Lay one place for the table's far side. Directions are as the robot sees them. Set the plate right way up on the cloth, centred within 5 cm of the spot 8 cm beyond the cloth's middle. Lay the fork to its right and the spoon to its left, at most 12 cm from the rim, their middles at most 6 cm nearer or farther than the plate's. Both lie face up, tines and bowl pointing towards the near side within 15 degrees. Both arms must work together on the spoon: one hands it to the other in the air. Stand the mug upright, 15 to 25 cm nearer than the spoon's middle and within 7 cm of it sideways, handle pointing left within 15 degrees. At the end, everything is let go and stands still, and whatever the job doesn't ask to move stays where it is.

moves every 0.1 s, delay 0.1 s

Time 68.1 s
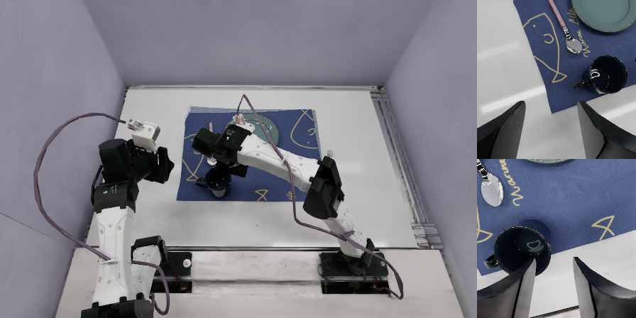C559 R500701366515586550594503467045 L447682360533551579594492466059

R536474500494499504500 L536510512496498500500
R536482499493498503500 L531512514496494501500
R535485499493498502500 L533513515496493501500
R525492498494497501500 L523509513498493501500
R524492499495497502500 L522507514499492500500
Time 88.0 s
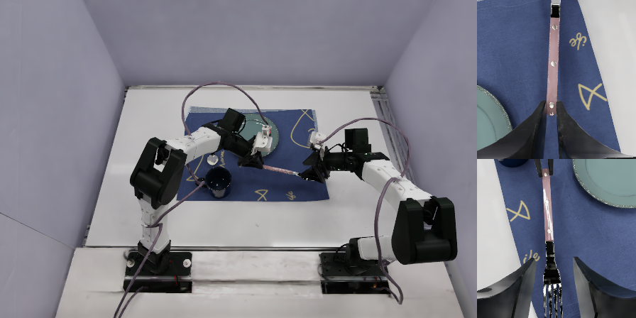C559 R553707367416547527530500595045 L523715373584552482479500402012

R497500495499497502500 L499502500
R498498497 L499502500
R499498499
hold
hold
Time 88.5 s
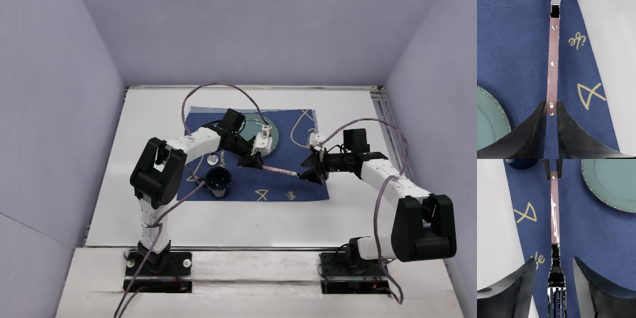C559 R552707365414546523527502596045 L523715373584552482479500402012

hold
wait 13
R493506504
R486512506501499499500
R486513505
R487520505
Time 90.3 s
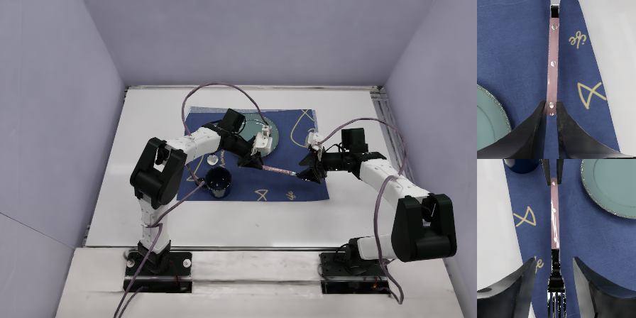C559 R549707366413544522525500597045 L523715373583552483480500402011

R490522504498502497500
R492520504498502497500
R491519504498502497500
R493517504498503498500
R494517503498503498500
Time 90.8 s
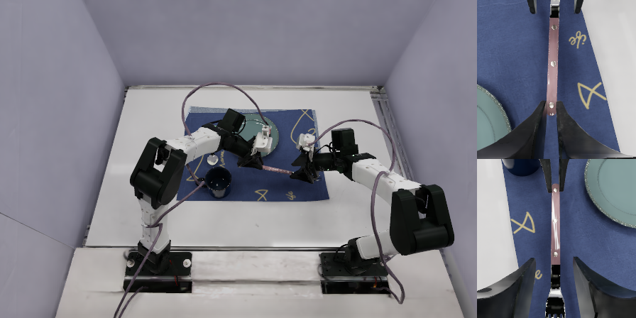C559 R545710368413545521523500597045 L523715373583552483480500402011

R494517502498502498500
R495516502499502498500
R494516502499502498500
R495516501498502498500
R498514501498502498500
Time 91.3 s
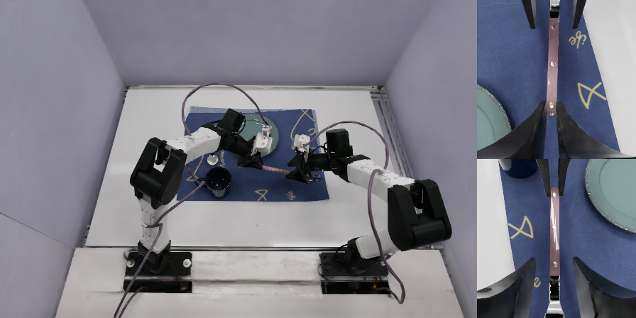C559 R542713369413545521523500597045 L523715373583552483480500402011

R500512501498503498500
R502511500498503498500
R502511499498502498500
R502511498498502498500
R501510498
